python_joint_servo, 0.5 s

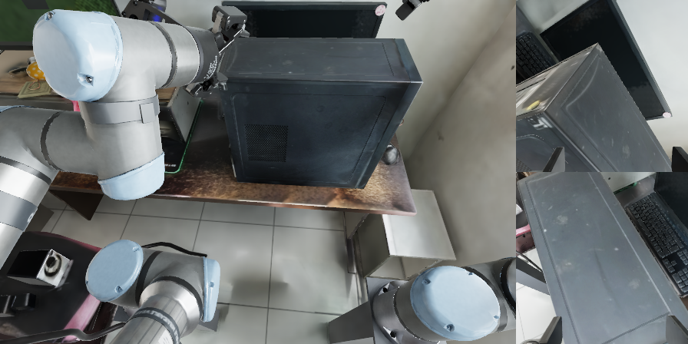R joints -76 -81 -81 -95 118 -47, 447 -211 512, 8 51 -86, 91 -39 -15, 88. L joints -94 -44 -129 -36 76 -60, 346 101 477, 83 -29 -48, 29 -51 81, 88. Camera -111 -1 748, 57 9 -82, 10 -99 -4
right.servo_j([-1.320, -1.421, -1.417, -1.650, 2.068, -0.821])
right.gripper.move(0.088)
left.servo_j([-1.638, -0.767, -2.260, -0.633, 1.332, -1.046])
left.gripper.move(0.088)

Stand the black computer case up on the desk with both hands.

right.servo_j([-1.240, -1.594, -1.180, -1.875, 1.985, -0.950])
left.servo_j([-1.859, -0.889, -2.177, -0.627, 1.569, -1.387])
